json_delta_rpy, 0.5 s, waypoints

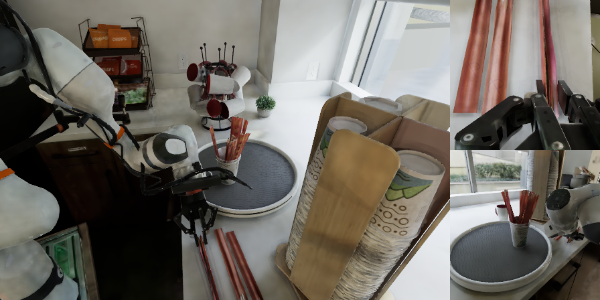R 408 -118 25, -17 -69 -70, -97 23 1, 17. Camera 251 -504 633, 43 70 -57, 85 -53 0

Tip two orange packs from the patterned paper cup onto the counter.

{"arm": {"position": {"x": 11.1, "y": 6.2, "z": -4.5}, "rotation": {"roll": 0.8, "pitch": -0.7, "yaw": 1.0}, "grip": 0.40}}
